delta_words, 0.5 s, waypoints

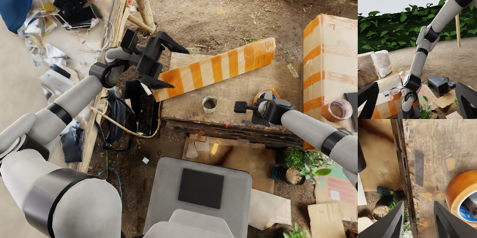R 251 818 208, 1 100 -1, 24 0 97, 35. L -45 434 242, 87 -20 -45, -42 19 -89, 89. Camera 919, -9 96 25, 100 10 0

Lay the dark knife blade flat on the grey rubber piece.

R left 8 down 75 away 3 ccw 1 open 1 L right 0 open 1
